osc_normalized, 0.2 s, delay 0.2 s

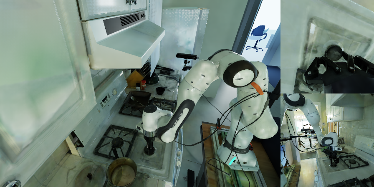R 494 104 -10, -1 0 -100, -34 94 1, 68. Camera 392 683 803, 23 -81 -54, -96 -27 0

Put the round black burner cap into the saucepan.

[0.051, 0.109, 0.241, 0.000, 0.000, 0.000, 0.37]
